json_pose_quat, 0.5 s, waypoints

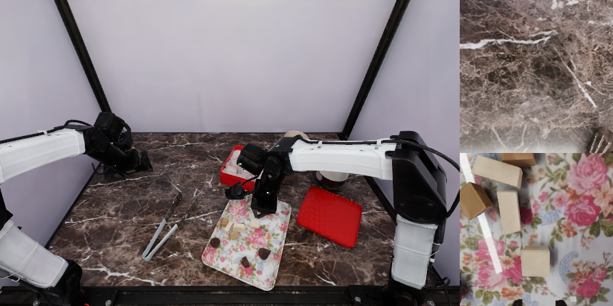R 223 -78 80, 2 14 -99, 98 -18 -1, 22. L 347 322 123, 39 -19 -90, 13 -96 26, 95. Camera -171 11 658, 76 0 -65, 0 -100 0
{"right": {"position": [0.223, -0.078, 0.080], "rotation": [0.050, -0.767, -0.637, -0.053], "gripper": 0.022}, "left": {"position": [0.347, 0.322, 0.123], "rotation": [0.114, 0.971, 0.091, 0.188], "gripper": 0.095}}

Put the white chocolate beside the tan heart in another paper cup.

{"right": {"position": [0.220, -0.083, 0.080], "rotation": [0.043, -0.769, -0.636, -0.048], "gripper": 0.021}, "left": {"position": [0.347, 0.322, 0.124]}}
